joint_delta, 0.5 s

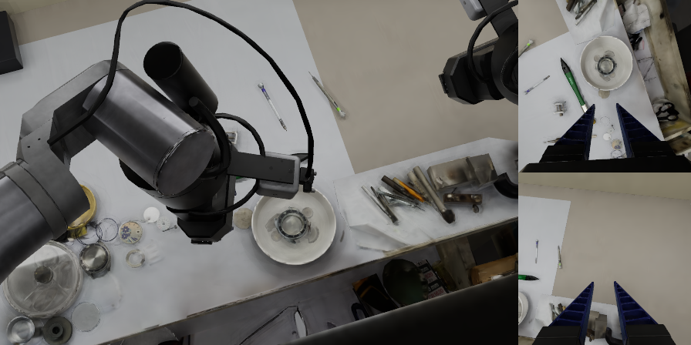R joints -19 -49 13 -102 -42 70 -74, 437 -326 92, 49 7 -87, 14 -99 0, 39. L joints -67 28 -69 -74 76 68 143, 359 -8 52, -11 -27 -96, -93 36 0, 42. Camera 140 23 884, 29 -9 -95, -29 -96 0

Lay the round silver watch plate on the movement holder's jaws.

R500500500500500500500501 L515447486581488466532499
